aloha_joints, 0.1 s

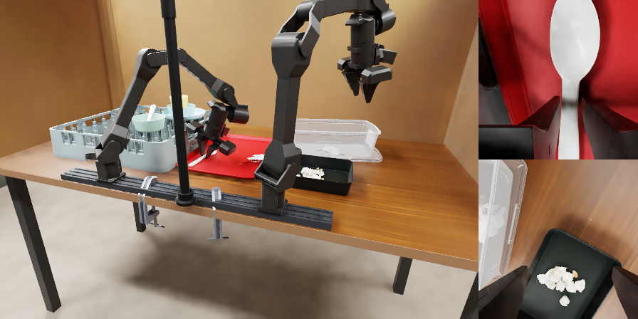R joints -34 93 104 -87 0 30, 266 -427 265, 20 -14 -97, -88 -46 -12, 63. L joints -42 120 81 -64 -17 -35, 275 69 20, 3 36 -93, -14 -92 -36, 17. Camera -638 -388 404, 88 31 -37, 34 -94 0
[-0.725, 2.096, 1.407, -1.117, -0.293, -0.618, 0.19, -0.585, 1.621, 1.813, -1.517, 0.003, 0.516, 0.73]

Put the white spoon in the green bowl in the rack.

[-0.725, 2.095, 1.407, -1.117, -0.294, -0.618, 0.08, -0.585, 1.621, 1.813, -1.517, 0.003, 0.516, 0.74]
